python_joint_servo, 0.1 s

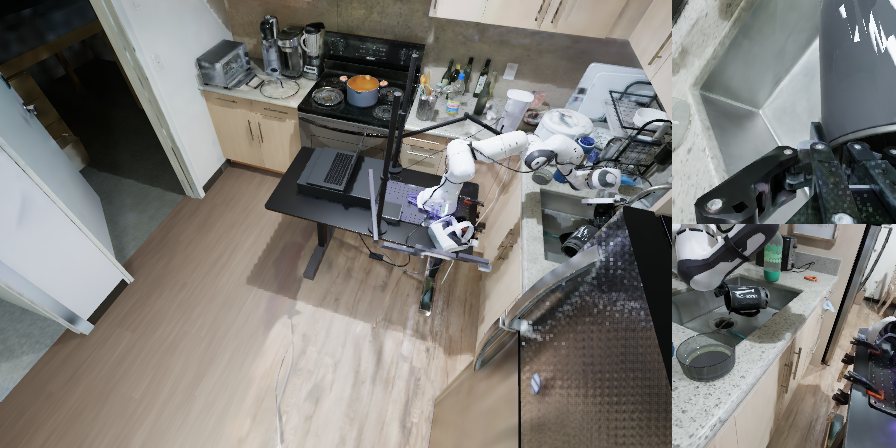R joints 15 62 -6 -60 -50 104 -6, 760 -55 7, 4 -81 -58, -59 45 -67, 9. Camera -202 -1420 1326, -19 61 -77, 95 30 0
arm.servo_j([0.255, 1.088, -0.112, -1.052, -0.878, 1.816, -0.107])
arm.gripper.move(0.009)

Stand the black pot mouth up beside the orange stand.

arm.servo_j([0.255, 1.049, -0.113, -1.105, -0.882, 1.836, -0.086])
arm.gripper.move(0.000)
